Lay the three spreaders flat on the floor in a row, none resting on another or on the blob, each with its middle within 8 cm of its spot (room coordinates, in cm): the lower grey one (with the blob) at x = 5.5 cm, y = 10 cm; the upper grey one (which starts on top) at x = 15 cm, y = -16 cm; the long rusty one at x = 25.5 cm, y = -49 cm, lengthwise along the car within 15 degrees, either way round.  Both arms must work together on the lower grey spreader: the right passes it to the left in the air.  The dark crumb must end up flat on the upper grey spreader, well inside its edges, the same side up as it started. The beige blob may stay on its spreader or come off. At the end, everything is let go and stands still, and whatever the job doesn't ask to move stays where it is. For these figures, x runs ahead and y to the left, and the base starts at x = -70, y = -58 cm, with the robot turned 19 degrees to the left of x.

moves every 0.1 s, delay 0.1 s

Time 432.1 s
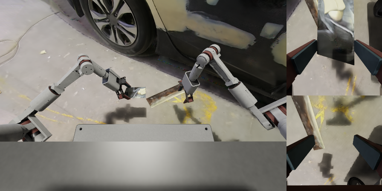C561 R564686347499600502535502406076e629627292 L478674350550586501500501400071e379631289 E500561

R545543480499480499500 L452514492
R540539482500482500500 L453515492
R536534484500484500500 L453515492
R525523489499489499500 L452514491e462489478
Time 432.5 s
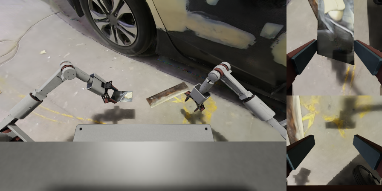C561 R580702340499600502560502420076e643627281 L459680346550586501500501400071e364629280 E500561

R516515493499494499500 L452514491e462487479
R506507497 L451514492
R503502499 L452514492
L453514492
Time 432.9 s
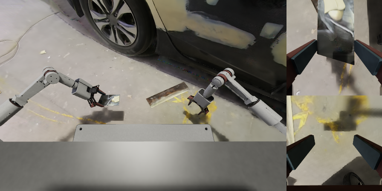C561 R584705338499600501565501424076e647627277 L439685343550586501500501400071e350624270 E500561

L452515491
L454514491
L455513492
L463511494
